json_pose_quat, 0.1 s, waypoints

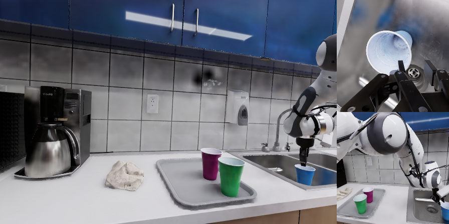R 580 -530 37, 17 -32 -93, -45 81 -36, 34. Camera -61 439 311, 96 -28 -4, -27 -96 5
{"arm": {"position": [0.580, -0.530, 0.037], "rotation": [0.044, -0.246, 0.951, -0.180], "gripper": 0.034}}

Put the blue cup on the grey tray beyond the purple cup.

{"arm": {"position": [0.587, -0.542, 0.017], "rotation": [0.045, -0.245, 0.953, -0.175]}}
